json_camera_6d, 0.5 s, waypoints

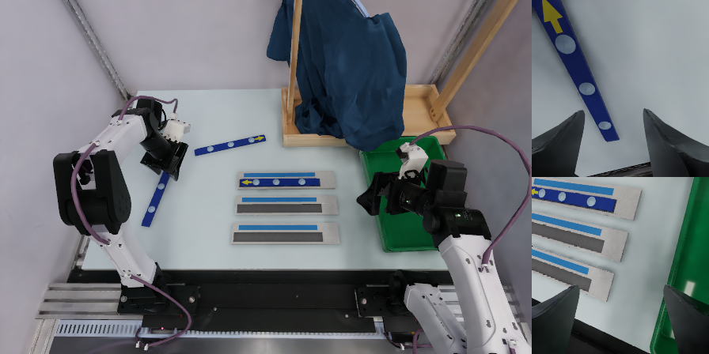R 275 47 765, -39 -29 88, 92 -9 38, 88. L -295 -14 919, 11 36 93, 92 31 -23, 57. Camera 858, -2 -51 -86
{"right": {"position": [0.275, 0.047, 0.765], "rotation": [0.027, -0.952, -0.305, 0.922, -0.095, 0.376], "gripper": 0.088}, "left": {"position": [-0.295, -0.014, 0.919], "rotation": [0.373, -0.881, 0.292, 0.921, 0.313, -0.232], "gripper": 0.057}}

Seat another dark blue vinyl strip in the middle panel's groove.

{"right": {"position": [0.275, 0.047, 0.765], "rotation": [0.026, -0.952, -0.305, 0.922, -0.095, 0.376], "gripper": 0.088}, "left": {"position": [-0.337, 0.000, 0.941], "rotation": [0.186, -0.927, 0.327, 0.982, 0.163, -0.098], "gripper": 0.058}}
